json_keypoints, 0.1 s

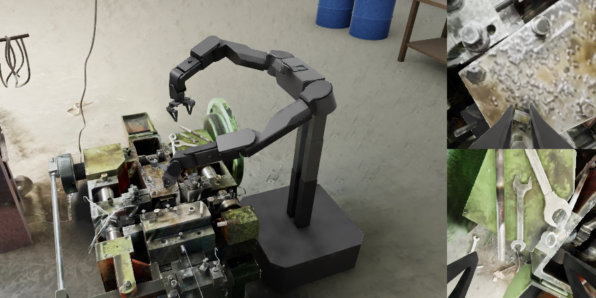R 504 -285 124, -8 15 -99, 86 52 0, 99. L 676 85 -10, 34 -21 -92, -49 -87 2, 19. Camera 871 1506 1155, -26 -78 -56, -95 32 0
{"right": {"points": [514.2, -303.1, 241.8, 452.8, -316.2, 123.4, 555.1, -254.7, 123.7]}, "left": {"points": [634.9, 109.9, 99.9, 666.3, 67.4, -9.7, 685.8, 101.7, -10.3]}}

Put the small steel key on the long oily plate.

{"right": {"points": [514.3, -303.1, 241.8, 452.6, -316.4, 123.4, 555.4, -254.7, 123.7]}, "left": {"points": [634.9, 110.0, 99.8, 671.0, 76.2, -10.0, 680.9, 93.6, -10.3]}}
